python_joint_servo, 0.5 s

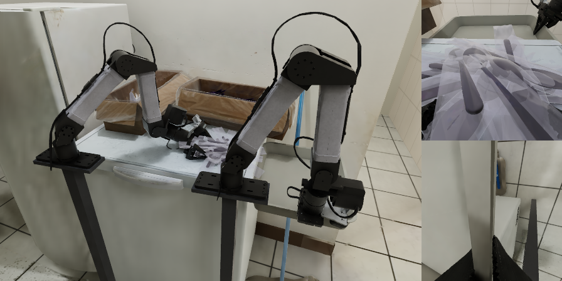R joints -93 117 32 -5 -23 1, 53 -495 -56, 38 -3 -92, -92 6 -38, 10. L joints -45 140 52 60 42 21, 249 -145 14, -1 -94 -34, -100 2 -2, 94. Camera -574 -360 542, 84 22 -50, 25 -97 0
right.servo_j([-1.616, 2.040, 0.562, -0.082, -0.409, 0.017])
right.gripper.move(0.010)
left.servo_j([-0.792, 2.440, 0.914, 1.044, 0.728, 0.370])
left.gripper.move(0.094)

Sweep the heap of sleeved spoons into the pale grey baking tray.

right.servo_j([-1.616, 2.038, 0.565, -0.105, -0.408, 0.011])
right.gripper.move(0.000)
left.servo_j([-0.911, 2.557, 1.203, 0.817, 0.616, 0.319])
